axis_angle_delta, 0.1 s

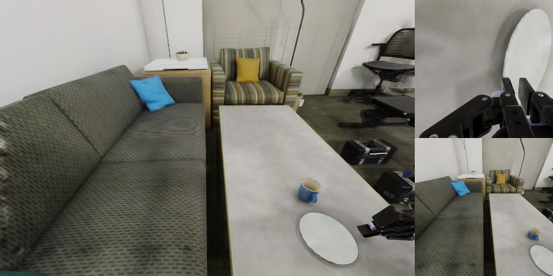R 427 17 45, 23 71 -67, 19 64 74, 13. Camera 264 476 510, 83 -14 -54, -17 -98 -1

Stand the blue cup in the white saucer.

position: 2.4 0.5 6.3; rotation: -0.93 0.37 -0.04 15.5; gripper: 1.3
